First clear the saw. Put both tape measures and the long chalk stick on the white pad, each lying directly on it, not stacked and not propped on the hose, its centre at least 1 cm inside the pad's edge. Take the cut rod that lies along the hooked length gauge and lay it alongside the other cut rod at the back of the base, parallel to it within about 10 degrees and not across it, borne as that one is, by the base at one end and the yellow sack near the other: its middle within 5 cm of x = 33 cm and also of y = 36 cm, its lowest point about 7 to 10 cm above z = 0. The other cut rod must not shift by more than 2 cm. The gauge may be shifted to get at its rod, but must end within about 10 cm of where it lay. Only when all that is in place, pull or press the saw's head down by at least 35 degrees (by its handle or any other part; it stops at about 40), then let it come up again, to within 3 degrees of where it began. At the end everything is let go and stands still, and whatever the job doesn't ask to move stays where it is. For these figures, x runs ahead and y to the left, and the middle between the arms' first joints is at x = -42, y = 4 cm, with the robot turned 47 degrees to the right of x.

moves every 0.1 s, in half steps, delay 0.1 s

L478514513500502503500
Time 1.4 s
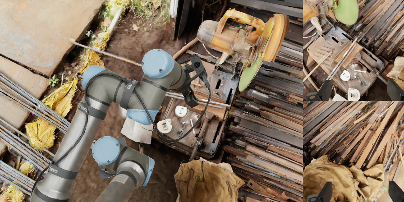C569 R585710210544588516535500406088 L539709340545588515532500405088

L455528525500506503500
L429544540500508506500
L418550546500510506500
L402562556499510510500
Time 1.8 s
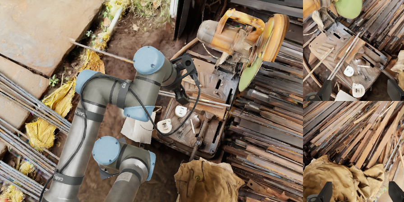C569 R585710210544588516535500406088 L530715345543589513528501404088

L390568561498512509500
L383574566499514510500
L382574567501514508500
L382574567499514510500
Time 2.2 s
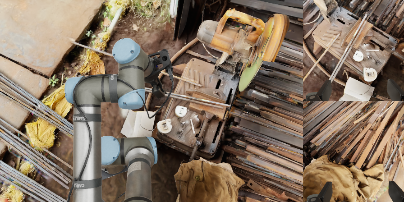C569 R585710210544588516535500406088 L508729358538592510519502402088

L380574566499512510500
L380574566499514510500
L380576566499514510500
L382576567499514510500
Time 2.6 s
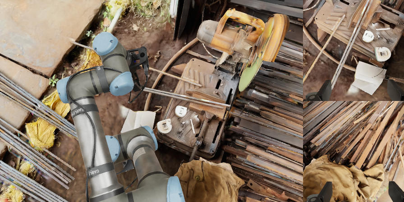C569 R585710210544588516535500406088 L486742370533594506511503401088

L382576567499514510500
L380574566499514510500
L380574566499514510500
L380574566499512510500
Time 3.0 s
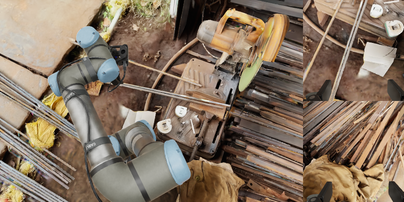C569 R585710210544588516535500406088 L464756382527596503502503400087

L382576567499514510500
L380576566499514510500
L379574568499514510500
L379574568499512510500
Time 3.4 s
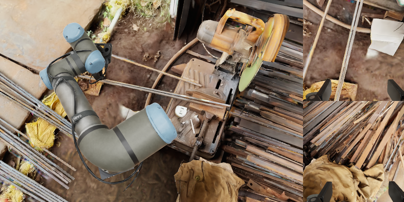C569 R585710210544588516535500406088 L445768393522598501494502400087

L379574568499514510500
L382574567499514510500
L380574566499514510500
L386582566501512511500
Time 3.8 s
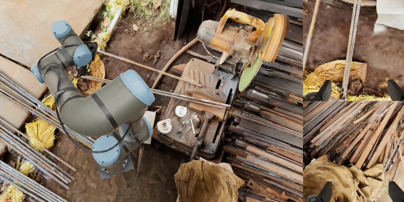C569 R585710210544588516535500406088 L421783407515599499484501401087

L387588564501512511500
L397600559501512511487
L401608557501512511487
L420612547502510513478
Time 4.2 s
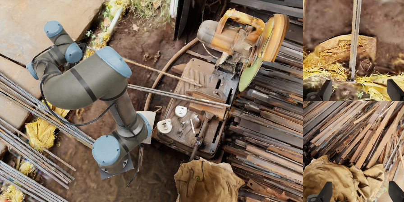C569 R585710210544588516535500406088 L402801418508600498476500403074

L432608542502508513489
L455586528502506510484
L469566521501504508494
L485532508502502504495
